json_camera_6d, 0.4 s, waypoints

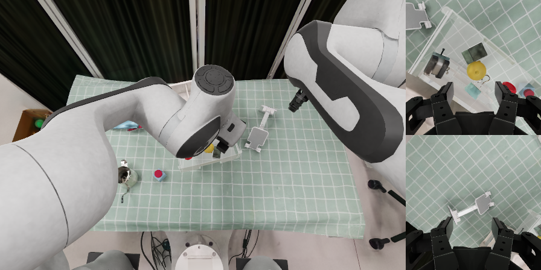R 274 -98 612, -1 38 93, -69 67 -28, 55. L 14 13 682, -2 33 94, -59 76 -28, 58. Camera 848, 1 -38 -93
{"right": {"position": [0.274, -0.098, 0.612], "rotation": [0.726, 0.640, -0.252, -0.687, 0.669, -0.283], "gripper": 0.055}, "left": {"position": [0.014, 0.013, 0.682], "rotation": [0.808, 0.561, -0.182, -0.590, 0.758, -0.279], "gripper": 0.058}}

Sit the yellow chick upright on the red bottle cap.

{"right": {"position": [0.274, -0.098, 0.612], "rotation": [0.726, 0.640, -0.253, -0.688, 0.668, -0.283], "gripper": 0.056}, "left": {"position": [0.021, 0.013, 0.691], "rotation": [0.819, 0.532, -0.214, -0.574, 0.757, -0.312], "gripper": 0.058}}
